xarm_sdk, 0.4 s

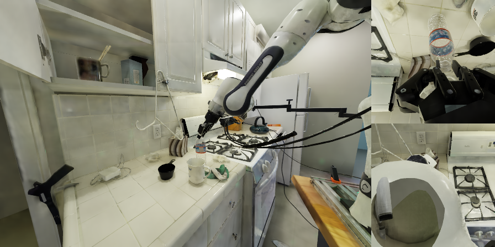R 611 -112 194, 52 -9 -85, 18 98 1, 29. Camera 375 531 376, 45 -88 -15, -89 -45 -3
arm.set_servo_cartesian([610.7, -112.4, 193.6, 179.6, 31.8, 169.3])
arm.set_gripper_position(291)

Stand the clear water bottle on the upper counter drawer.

arm.set_servo_cartesian([610.8, -111.0, 222.6, 179.6, 31.8, 169.3])
arm.set_gripper_position(0)
